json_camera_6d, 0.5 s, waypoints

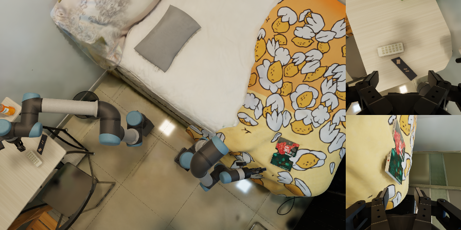R 607 372 1533, 96 -13 26, 23 -20 -95, 45. L -884 155 1294, -31 35 89, -54 -83 13, 85. Camera 1558, 0 -16 -99
{"right": {"position": [0.607, 0.372, 1.533], "rotation": [-0.178, -0.971, 0.159, 0.230, -0.198, -0.953], "gripper": 0.045}, "left": {"position": [-0.884, 0.155, 1.294], "rotation": [-0.781, 0.440, -0.442, -0.543, -0.829, 0.134], "gripper": 0.085}}

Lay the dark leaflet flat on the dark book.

{"right": {"position": [0.660, 0.345, 1.600], "rotation": [-0.175, -0.962, 0.208, 0.130, -0.232, -0.964], "gripper": 0.028}, "left": {"position": [-0.893, 0.170, 1.372], "rotation": [-0.573, 0.756, -0.317, -0.807, -0.587, 0.059], "gripper": 0.069}}
